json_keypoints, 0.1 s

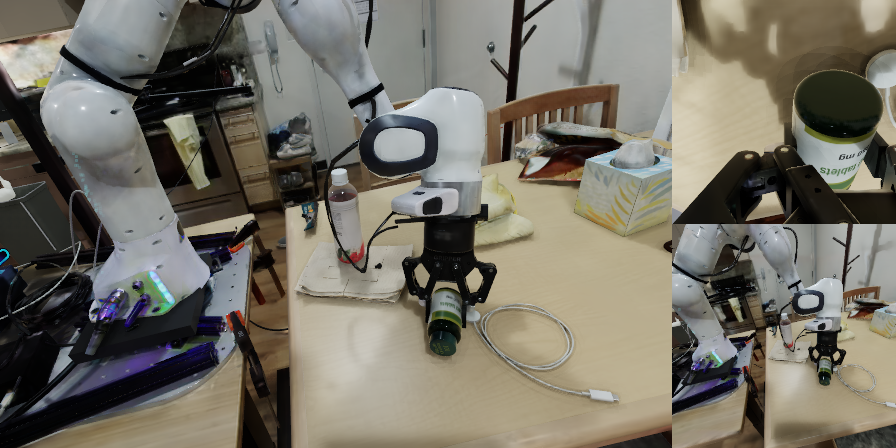R 468 -224 35, -21 -36 -91, 88 -48 -1, 49. Camera 298 -599 480, 6 85 -52, 97 -17 -17
{"arm": {"points": [492.3, -181.4, 144.4, 437.4, -207.4, 35.4, 497.7, -240.8, 34.7]}}

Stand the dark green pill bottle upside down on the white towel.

{"arm": {"points": [471.1, -186.2, 200.7, 443.2, -209.9, 85.5, 469.4, -222.3, 85.3]}}
